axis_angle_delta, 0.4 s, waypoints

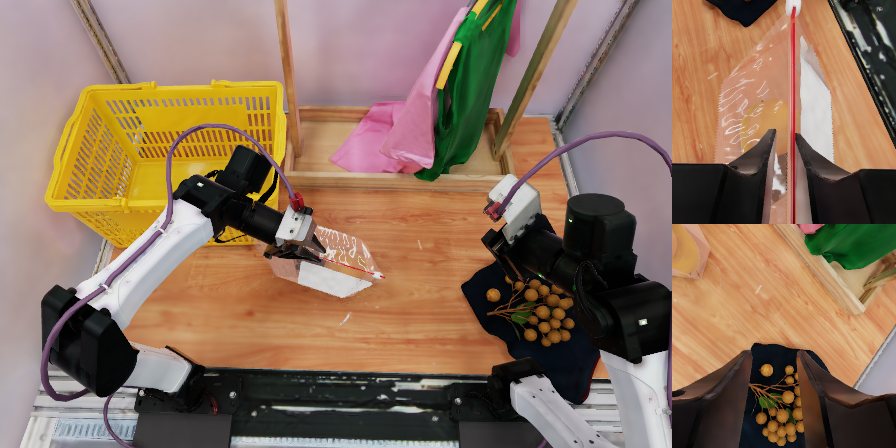R 188 -234 333, 73 43 -52, 65 -68 34, 35. L 205 51 232, -20 -87 -45, -93 31 -18, 15. Camera -167 0 971, 51 3 -86, 3 -100 -1

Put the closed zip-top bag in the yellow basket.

right position: 0.0 0.0 0.0; gripper: 3.6
left position: 0.0 0.0 0.0; rotation: -0.92 -0.33 -0.19 0.2; gripper: 0.0
